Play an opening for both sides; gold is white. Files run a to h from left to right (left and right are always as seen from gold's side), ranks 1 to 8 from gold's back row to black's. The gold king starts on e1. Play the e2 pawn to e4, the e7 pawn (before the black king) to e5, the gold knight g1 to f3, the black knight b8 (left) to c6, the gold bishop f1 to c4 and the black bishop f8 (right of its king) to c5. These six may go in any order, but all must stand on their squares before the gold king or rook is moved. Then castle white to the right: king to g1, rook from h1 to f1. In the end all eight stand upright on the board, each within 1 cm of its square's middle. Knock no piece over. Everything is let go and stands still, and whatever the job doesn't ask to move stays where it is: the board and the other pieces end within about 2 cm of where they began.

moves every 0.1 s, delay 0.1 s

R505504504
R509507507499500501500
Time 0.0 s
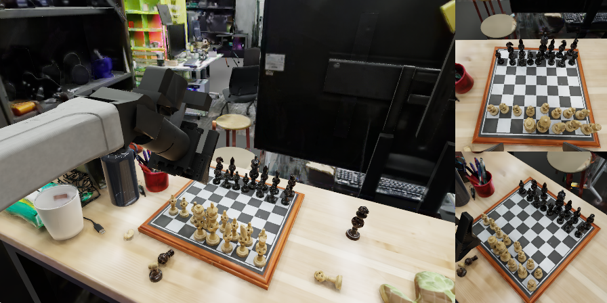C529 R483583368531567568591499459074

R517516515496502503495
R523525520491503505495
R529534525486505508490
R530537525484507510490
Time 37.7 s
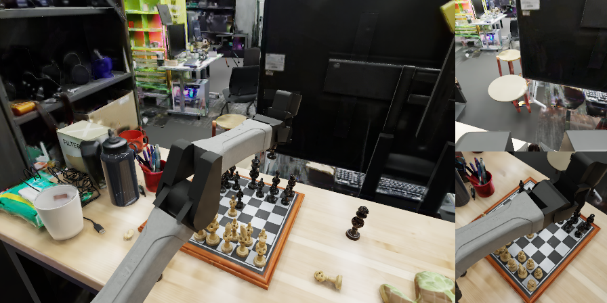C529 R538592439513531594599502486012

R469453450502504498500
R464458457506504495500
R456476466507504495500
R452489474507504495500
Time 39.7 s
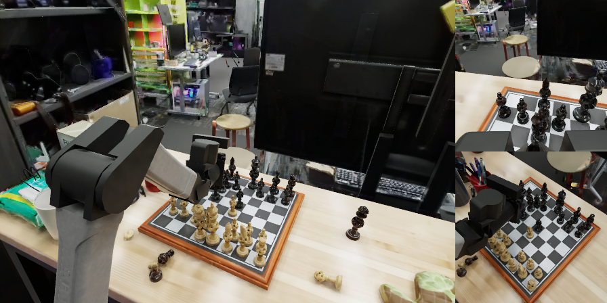C529 R495618418519533592598502479012

R499499501
R499499502
hold
hold
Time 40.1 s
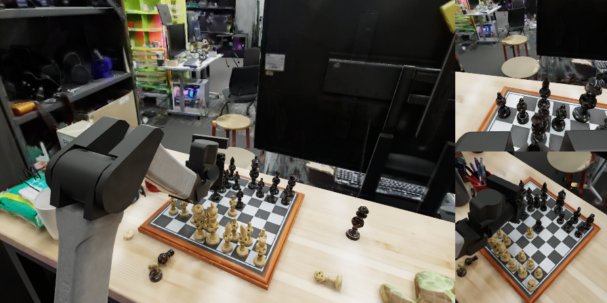C529 R495618419520533592598501479012

hold
hold
hold
R501499500500500500521
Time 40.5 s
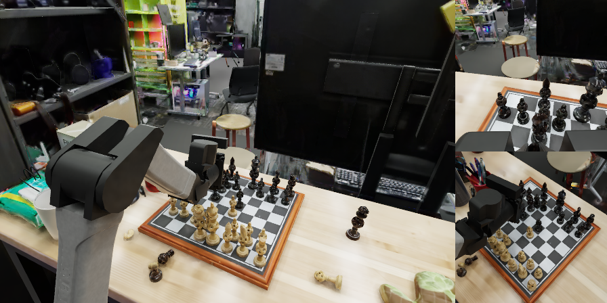C529 R494618419520533592598501478012

R500499500500499500521
R500499500500499500515
hold
hold
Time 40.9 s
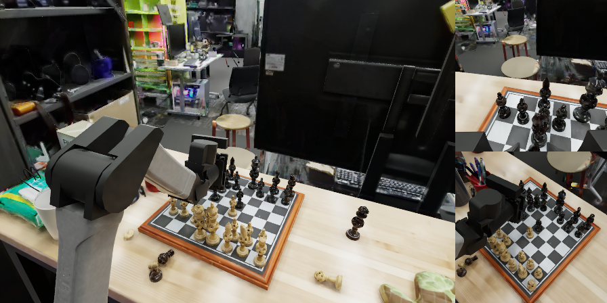C529 R494618419520533592598501478033

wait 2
R502484493502500500500
R502468485504500499500
R504457473502501499500
R509448462501502499500
R518447453499504500500
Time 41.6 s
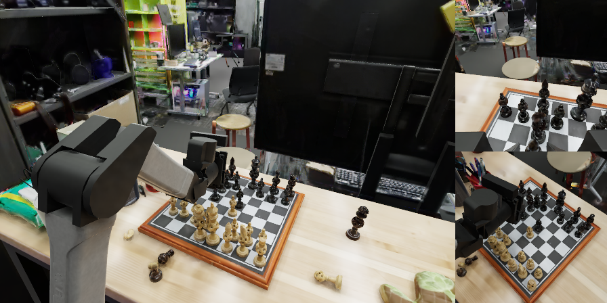C529 R494615416520532592598501478033

R522456444495505501500
R522473436490506503500
R520485430487506505500
R515498428485506506500
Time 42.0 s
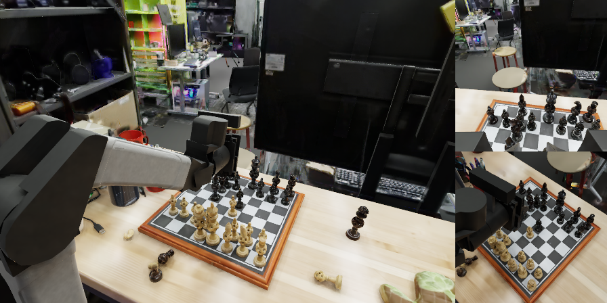C529 R503595402528528592596500471033

R510507428485506506500
R502520432485506506495
R496529436485506507495
R488542446486505507500
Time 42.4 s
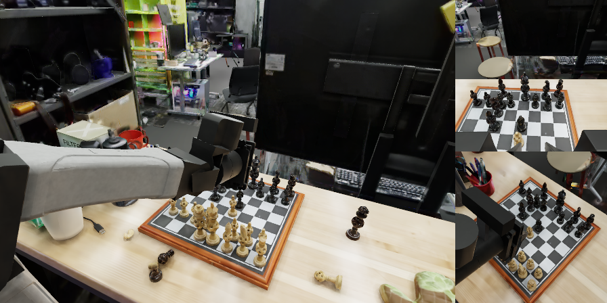C529 R510592380537539584592500460027

R483549453487505507500
R479554466488504506500
R480553475490505505500
R488539487494505502500
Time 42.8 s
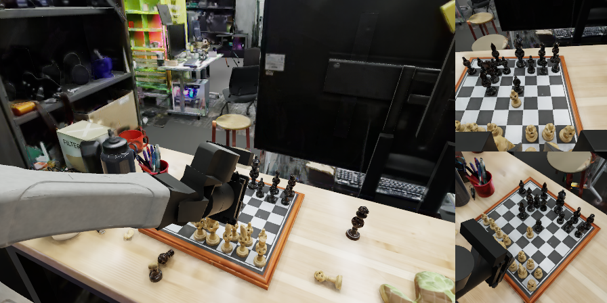C529 R504607366536553577590503456028

R494524497498504499500
R501506504502503497500
R505498505503503497500
R504497503502502498500
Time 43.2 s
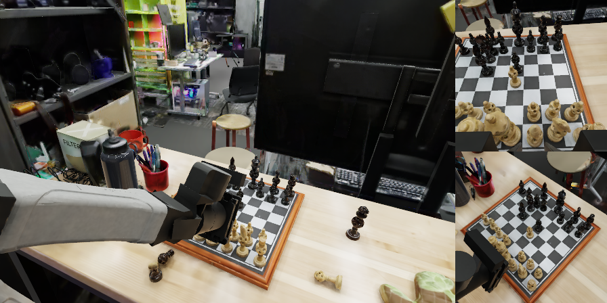C529 R501617364537558573589502454028

R502499501
hold
hold
hold
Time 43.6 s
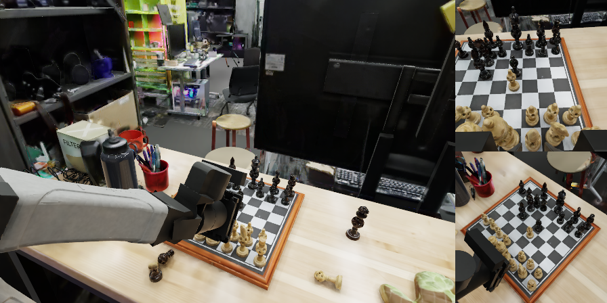C529 R502616365538556573588501453028

hold
R498501499
hold
hold
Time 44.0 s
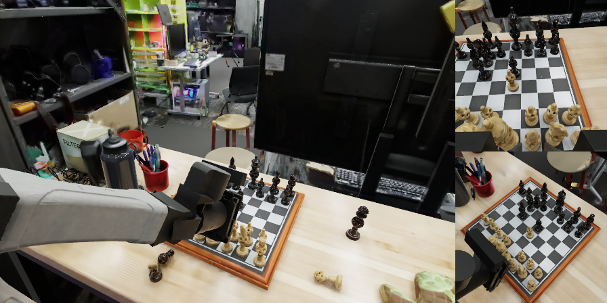C529 R502616365539556573588501453028

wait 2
R502502504
R503505507
R505507511
R506509512
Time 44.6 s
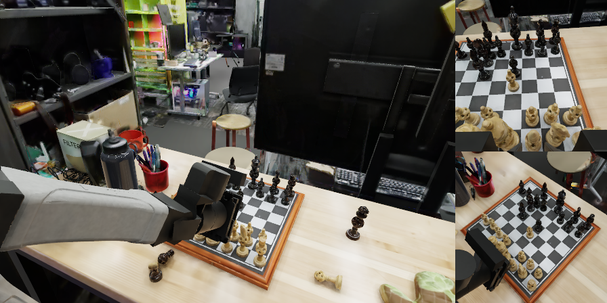C529 R502617365538556573588501453028

R507505511
R507500510
R506495508502500498500
R506493507502500498500
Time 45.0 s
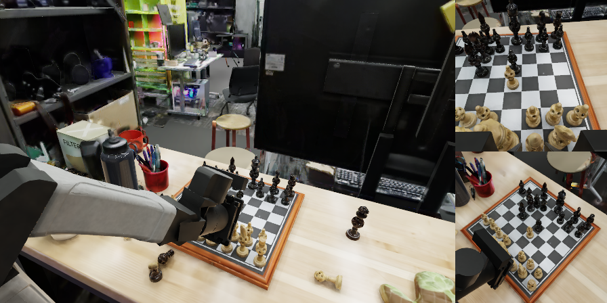C529 R503621367538558572588502453028

R505493506
R505494506
R505494506
R504494506
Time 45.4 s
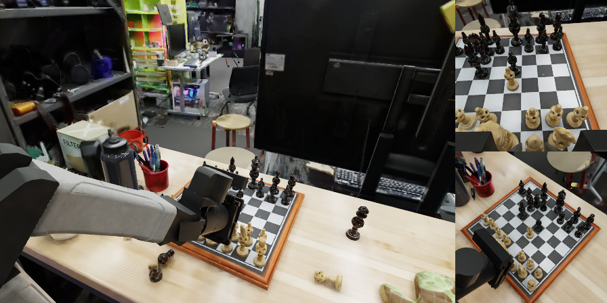C529 R503621367538558572588502453028

R503494505
R502496503
hold
hold
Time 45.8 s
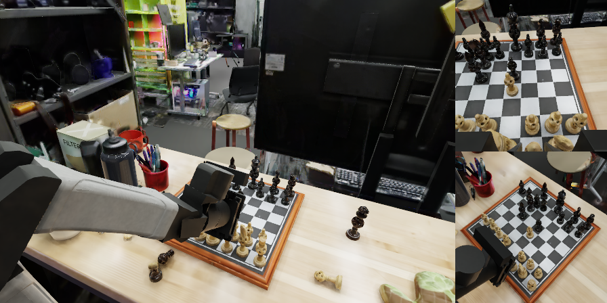C529 R504619369539556573588501453028

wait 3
R500501499500500500495
R500501499500500500495
R500501499500500500490
R500501499500500500490
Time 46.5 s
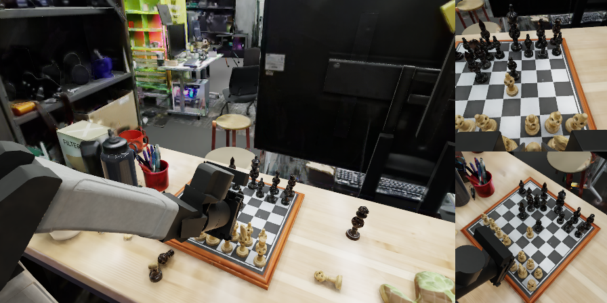C529 R504619369539556573588501453020

R500501499500500500491
R500501499500500500494
R500501499500500500495
R500501499500500500495
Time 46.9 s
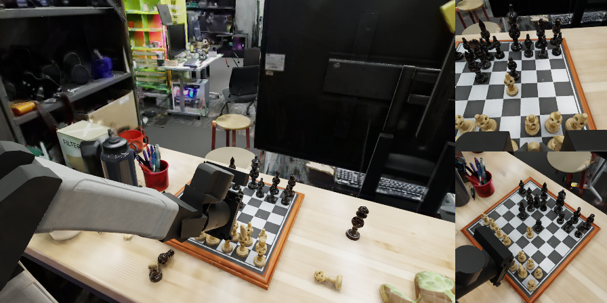C529 R504619369539556573588501453013

R499501500500500500505
R499501500
hold
hold
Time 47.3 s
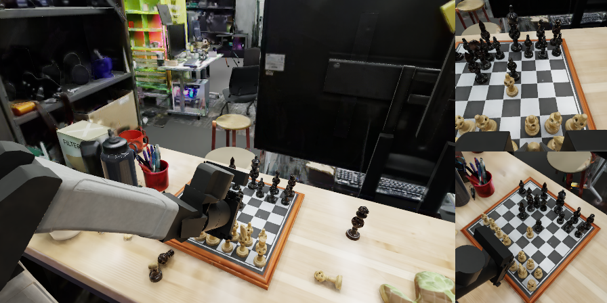C529 R504619369539556573588501453013

R499485497501500499500
R498469496503500498500
R495456490503500498500
R494445487503500498500
R494444489
R494451490499499501500
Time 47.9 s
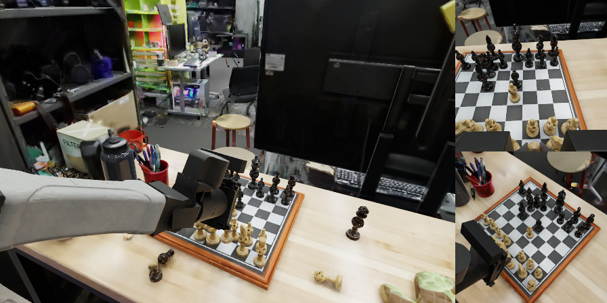C529 R503607367541551576588500453013

R497468498495498504500
R500481506493498506500
R505489517493497506500
R507494525493496505500
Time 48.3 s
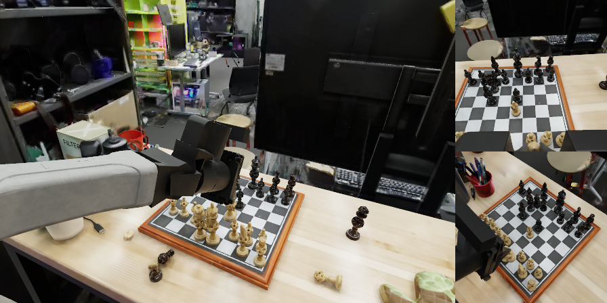C529 R505593370541550576588500453013

R502498533495496504500
R494499540497496502500
R483505546498496502500
R478510549
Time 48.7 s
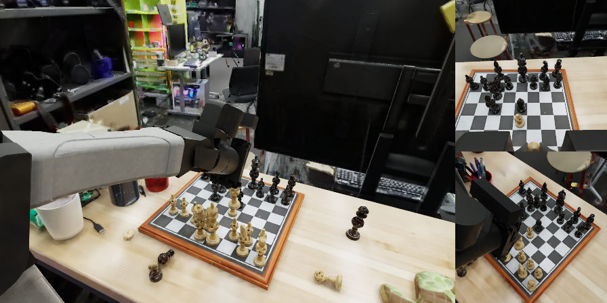C529 R507593381536555575590501457013

R476516550500500501500
R475519551
R477522548503502499500
R480523545504503498500
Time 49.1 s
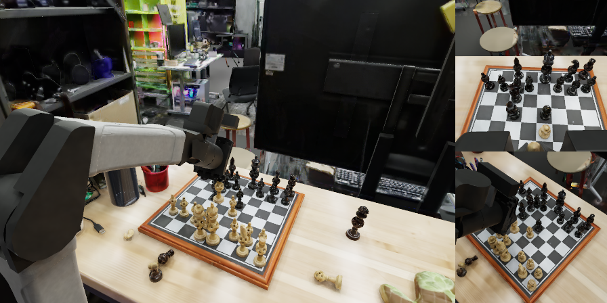C529 R497603396530559574592501462013

R486523538505503498500
R490523533505503498500
R496519522505503499500
R499518513504503499500
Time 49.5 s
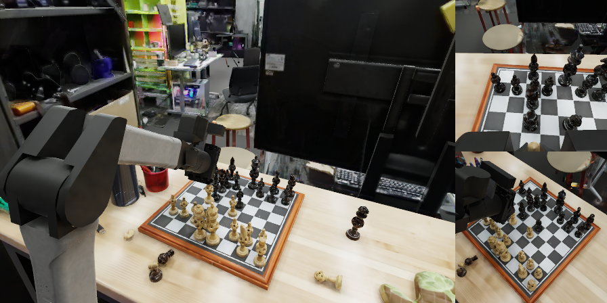C529 R490613408531559575593500462013

R501512506503503500500
R501509503
R499507503
R499507501
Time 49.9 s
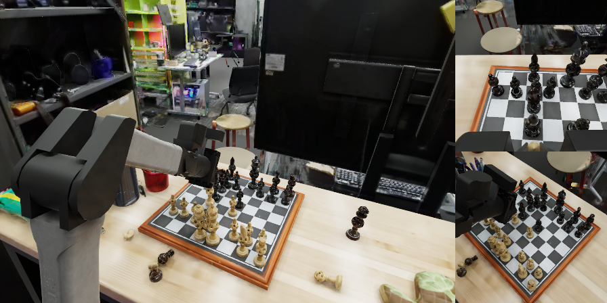C529 R491617410533557576592500460013

R498509500
R497510499
R497510499
R497509499
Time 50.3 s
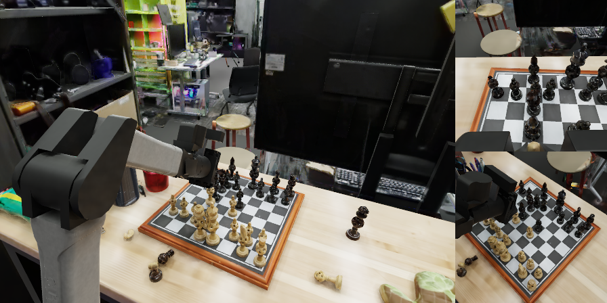C529 R491617410533555577592501460013

R497508499
R497507498
R497507498
R497507498
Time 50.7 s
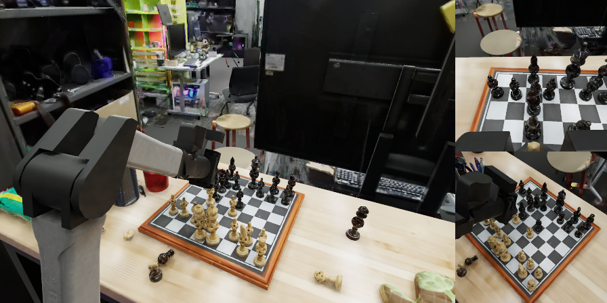C529 R491618410533555577592501460013

R499505499
R500502499
hold
hold
